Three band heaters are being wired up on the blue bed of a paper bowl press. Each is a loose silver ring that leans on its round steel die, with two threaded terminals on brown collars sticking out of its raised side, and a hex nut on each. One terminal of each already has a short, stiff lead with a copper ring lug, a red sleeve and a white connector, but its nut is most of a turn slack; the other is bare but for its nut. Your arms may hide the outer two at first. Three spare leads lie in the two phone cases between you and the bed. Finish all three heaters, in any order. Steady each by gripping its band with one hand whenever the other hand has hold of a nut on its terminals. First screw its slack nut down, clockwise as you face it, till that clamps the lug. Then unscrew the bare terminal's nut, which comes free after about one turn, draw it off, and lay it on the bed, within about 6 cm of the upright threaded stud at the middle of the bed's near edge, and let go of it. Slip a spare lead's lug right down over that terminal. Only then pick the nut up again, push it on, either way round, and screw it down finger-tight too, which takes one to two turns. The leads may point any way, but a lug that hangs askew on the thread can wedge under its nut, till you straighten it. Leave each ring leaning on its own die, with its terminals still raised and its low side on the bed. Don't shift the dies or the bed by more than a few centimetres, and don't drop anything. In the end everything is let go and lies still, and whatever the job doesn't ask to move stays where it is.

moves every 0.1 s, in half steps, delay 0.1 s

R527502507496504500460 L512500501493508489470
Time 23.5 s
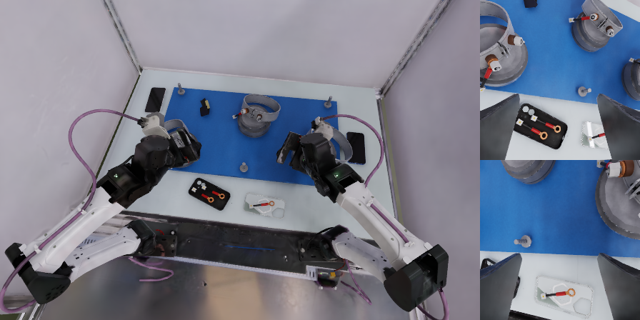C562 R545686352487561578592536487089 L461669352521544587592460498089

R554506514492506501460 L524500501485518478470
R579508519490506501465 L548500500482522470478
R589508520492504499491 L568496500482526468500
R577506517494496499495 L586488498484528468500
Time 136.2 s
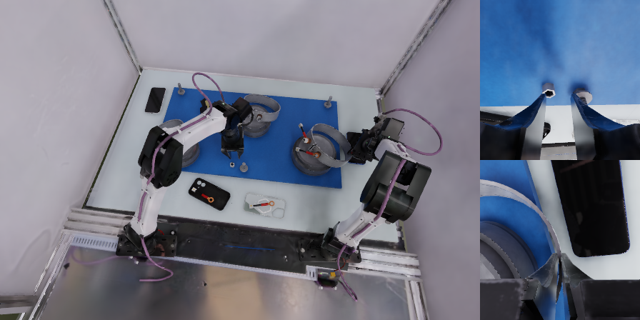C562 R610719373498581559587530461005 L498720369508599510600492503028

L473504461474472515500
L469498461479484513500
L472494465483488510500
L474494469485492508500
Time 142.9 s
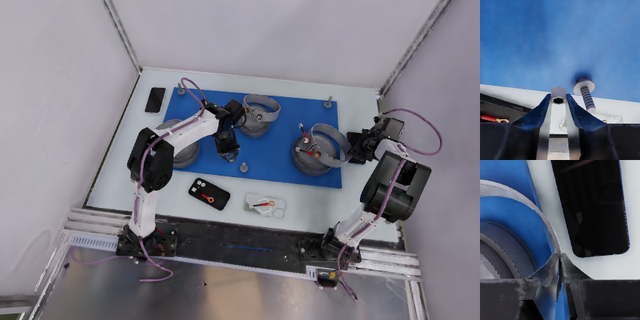C562 R610719373498581559587530461005 L496715366514598514596483523015

L576426525527458453490
L588424516524458451490
L606422509524460449490
L588430510521468457490
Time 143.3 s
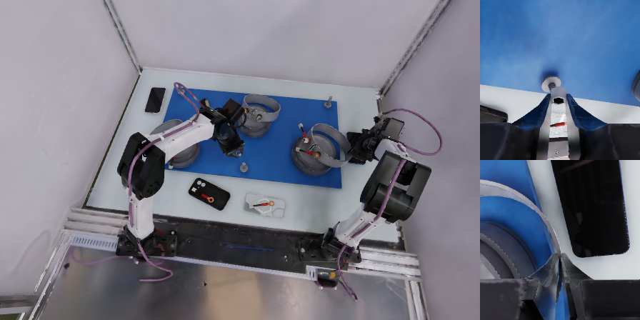C562 R610719373498581559587530461005 L505709367526593526586465537015

L588436508519470457490
L586438508519468459490
L581440506518470462490
L589438501519470459490
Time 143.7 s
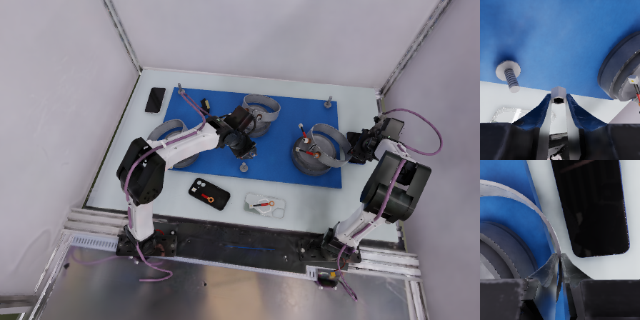C562 R610719373498581559587530461005 L519707363536587534575451544015

L594436497519470457490
L595436499521468455490
L597436498519468453490
L598436498518470451490
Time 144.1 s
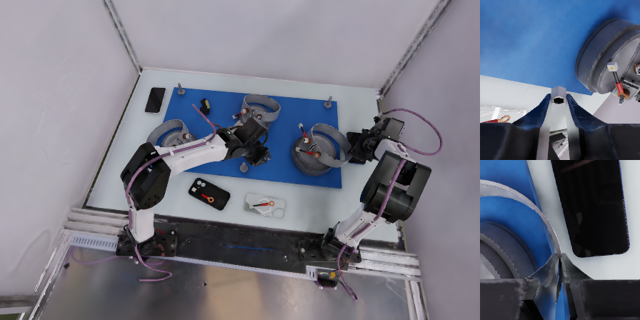C562 R610719373498581559587530461005 L532704358545579541563439548015

L597440500518470451490
L598448498516470452490
L598460496514470452490
L591474499513470456490
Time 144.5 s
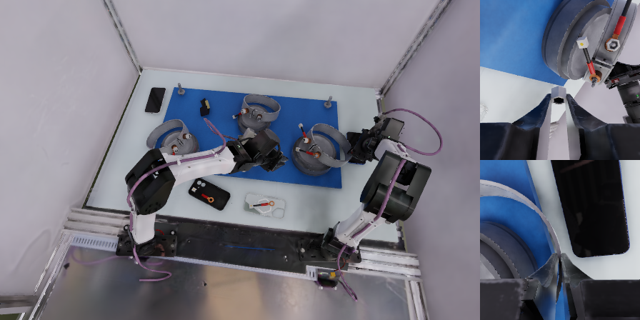C562 R610719373498581559587530461005 L544700354554569549548427549015

L583482502511472454490
L573478505511472454490
L564474510511474454490
L550468514509478461490
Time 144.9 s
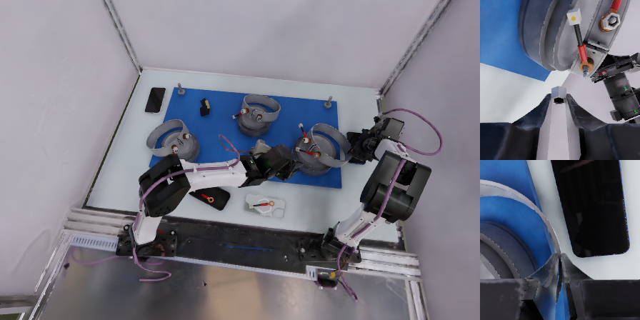C562 R610719373498581559587530461005 L556702350559559555533420550015

L543468519509478459490
L537468522509480459490
L533474520507480457490
L526476517506484463490
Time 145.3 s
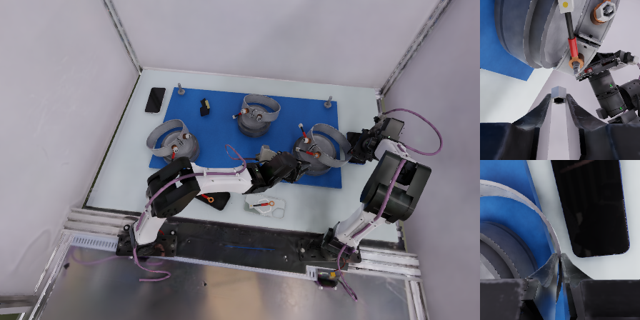C562 R610719373498581559587530461005 L561702351563550560519416550015

L519474520507486471490
L515468526505488477490
L510468531506490481490
L510474529504492485490
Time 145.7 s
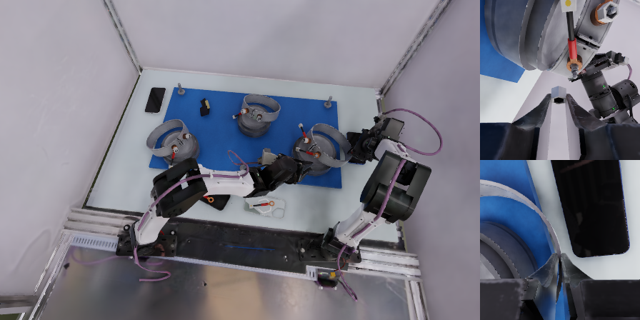C562 R610719373498581559587530461005 L563702351564545562512415550015

L514474529504492485490
L511470527504492485490
L511464527506492485490
L511458527506492485490
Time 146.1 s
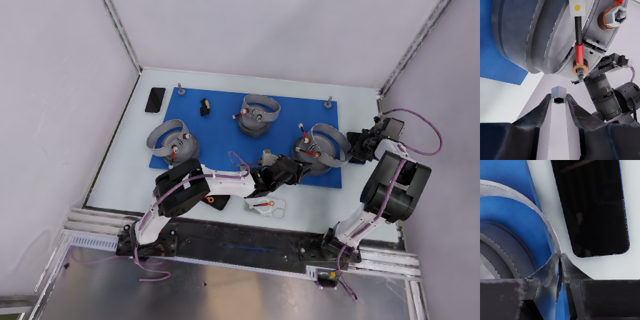C562 R610719373498581559587530461005 L563705351564546562513415551015

L511456527506492483490
L511456527506492483490
L509458525506492485490
L507462523505494487490
